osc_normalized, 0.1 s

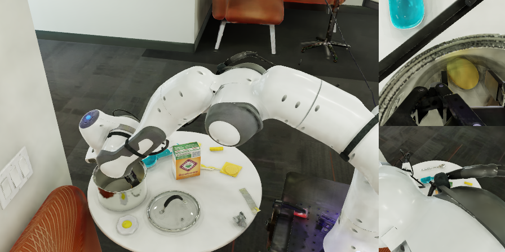R 687 -141 24, -19 -29 -94, -80 60 -2, 53. Camera 188 701 973, 27 -76 -59, -94 -33 0

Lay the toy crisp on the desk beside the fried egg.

[0.000, 0.000, 0.000, 0.000, 0.000, 0.000, -0.21]
